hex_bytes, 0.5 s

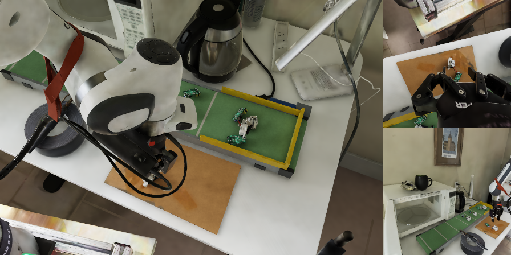R -105 726 353, -16 98 -9, -78 -7 62, 66. Camera 818, 0 85 53, 100 0 0

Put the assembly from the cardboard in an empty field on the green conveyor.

7F47BD801803809804404
